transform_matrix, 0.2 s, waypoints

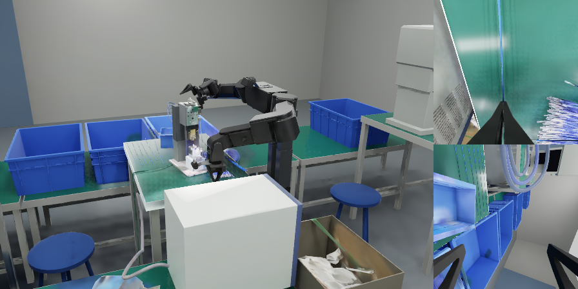R 364 -239 240, 93 1 -37, 37 0 93, 99. L 394 344 23, 0 0 -100, -6 -100 0, 1. Camera 891 1754 739, -32 -88 -34, -94 34 0
right matrix: -0.013 0.374 0.927 0.364 1.000 0.003 0.013 -0.239 0.002 0.927 -0.374 0.240; gripper: 0.099
left matrix: 0.998 -0.056 -0.003 0.394 -0.056 -0.998 0.002 0.344 -0.003 -0.002 -1.000 0.023; gripper: 0.001

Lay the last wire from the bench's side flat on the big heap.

left matrix: 0.992 -0.123 0.026 0.381 -0.123 -0.992 -0.003 0.346 0.026 0.000 -1.000 0.037; gripper: 0.000
